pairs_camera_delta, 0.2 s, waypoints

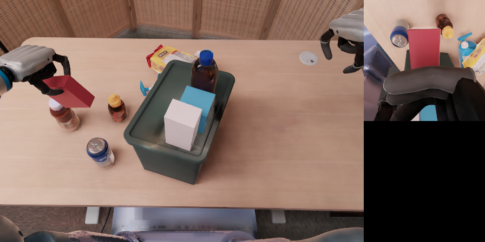R 333 -125 584, -8 64 76, -47 -70 54, 38, tips -27 93 113, -45 127 133, -46 75 91, -54 66 71, -70 67 55. L -292 -91 677, 47 46 76, 25 -89 38, 32, tips -5 94 117, 12 125 139, 18 75 88, 38 80 89, 57 85 83. Camera 860, 0 -48 -87

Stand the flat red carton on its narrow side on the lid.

R: position x=+0 y=+0 z=+0 rotation rx=+0.0 ry=+0.1 rz=-0.1 grip=+6 thumb thumb_x=+0 thumb_y=+0 thumb_z=+0 index index_x=+0 index_y=+0 index_z=+0 | L: position x=+33 y=-46 z=-20 rotation rx=-0.1 ry=+5.5 rz=-3.6 grip=-32 thumb thumb_x=+0 thumb_y=+0 thumb_z=+0 ring ring_x=+0 ring_y=+0 ring_z=+0
